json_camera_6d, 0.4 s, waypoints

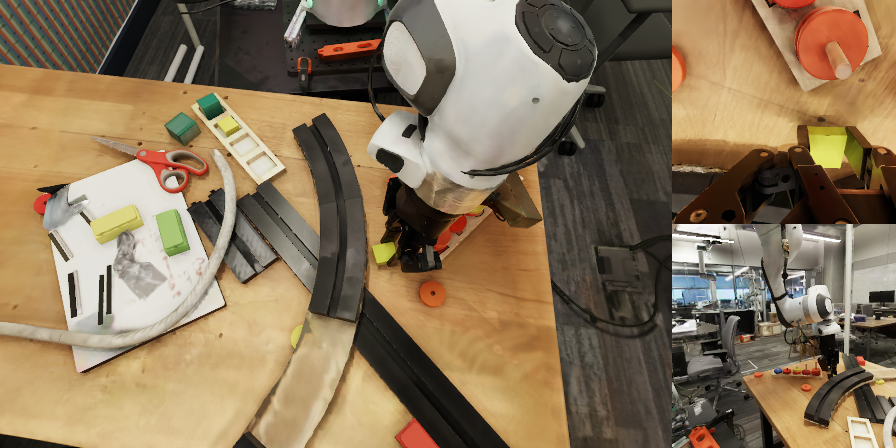R 81 37 554, -19 49 85, 22 86 -45, 27. Camera 535, 0 -45 -89
{"arm": {"position": [0.081, 0.037, 0.554], "rotation": [0.956, -0.098, 0.276, 0.219, 0.865, -0.452], "gripper": 0.027}}

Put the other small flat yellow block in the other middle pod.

{"arm": {"position": [0.083, -0.004, 0.499], "rotation": [0.875, -0.290, 0.388, 0.445, 0.799, -0.405], "gripper": 0.000}}
